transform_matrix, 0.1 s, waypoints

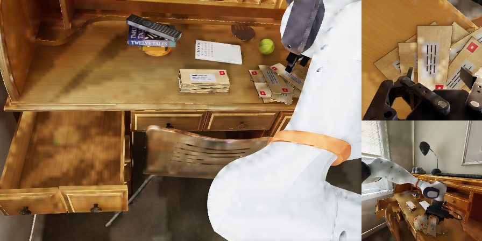R 567 -486 53, -7 10 -99, -33 93 12, 88. Camera -70 233 713, 58 -29 -76, -32 -94 11
matrix: -0.940 -0.335 -0.071 0.567 -0.341 0.934 0.103 -0.486 0.032 0.121 -0.992 0.053; gripper: 0.088

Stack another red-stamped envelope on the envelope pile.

matrix: -0.939 -0.337 -0.067 0.566 -0.343 0.934 0.105 -0.485 0.027 0.121 -0.992 0.023
